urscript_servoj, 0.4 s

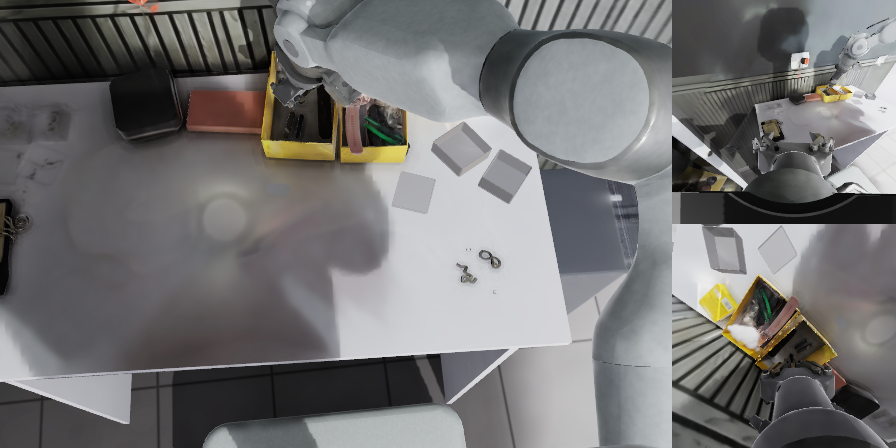R joints 47 87 -113 63 -46 42 -6, 661 8 35, 31 10 -95, -63 77 -12, 9. L joints 133 -48 -112 -122 -52 35 49, 297 449 200, 75 -32 -58, -38 -93 2, 89. Camera 112 4 915, 36 -3 -93, -9 -100 0
servoj([0.8241, 1.5224, -1.9760, 1.0993, -0.7983, 0.7378, -0.1050]) # right
rq_move(229) # right
servoj([2.3296, -0.8382, -1.9553, -2.1378, -0.9113, 0.6186, 0.8559]) # left
rq_move(0) # left

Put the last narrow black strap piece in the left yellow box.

servoj([0.7944, 1.5030, -1.9338, 1.0929, -0.8279, 0.7473, -0.1257]) # right
rq_move(249) # right
